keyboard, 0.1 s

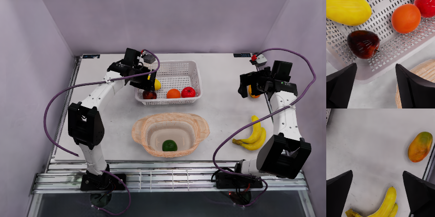R 372 751 543, -22 66 72, 95 -3 32, 84. L -91 794 585, 43 79 44, 85 -19 -49, 67. Camera 959, -2 86 50, 100 2 0

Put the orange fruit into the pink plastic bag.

R> a6 r4 s5 q1 L> d13 f2 w5 k1 z6
